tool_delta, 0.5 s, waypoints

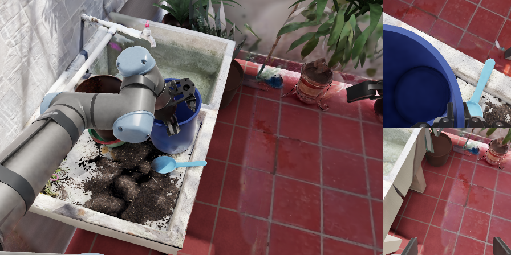R 391 464 405, 0 88 48, 100 -3 5, 87. L -49 692 481, 23 97 13, 24 7 -97, 13. Camera 884, 0 82 57, 100 0 0

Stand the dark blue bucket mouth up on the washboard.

R500500500500500500501 L499500500500500500518
